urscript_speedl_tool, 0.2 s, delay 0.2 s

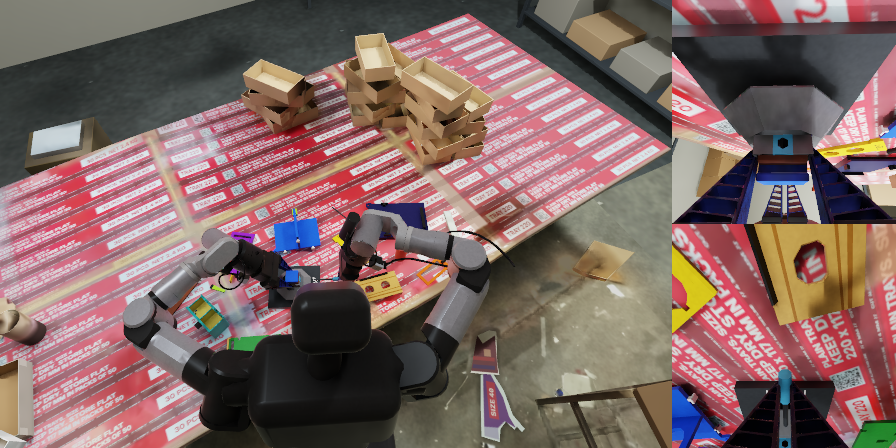R -17 1154 551, -22 98 -1, 3 0 -100, 11. L -177 1153 549, 57 82 -1, -2 2 100, 48. Camera 1220, -2 83 55, 100 3 0

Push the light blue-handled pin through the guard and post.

speedl(in_tool([-0.015, 0.000, 0.004, 0.00, 0.00, 0.00]), a=5) # right
rq_move(255) # right
speedl(in_tool([0.000, 0.000, 0.000, 0.00, 0.00, 0.00]), a=5) # left
rq_move(243) # left
